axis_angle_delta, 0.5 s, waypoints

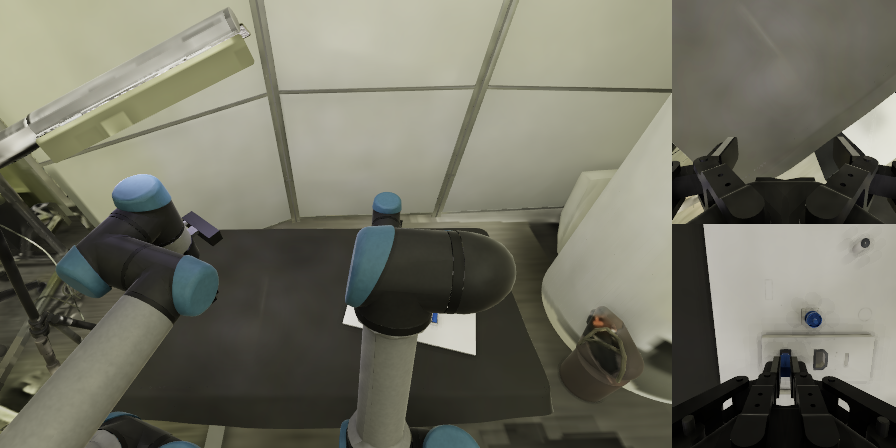R 560 -206 48, 0 0 -100, -32 -95 0, 9. L 331 247 320, 2 -2 -100, -66 -75 0, 85. Camera -113 -48 970, 69 -2 -72, -5 -100 -2

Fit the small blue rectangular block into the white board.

right position: 0.0 0.0 -0.5; gripper: 0.0
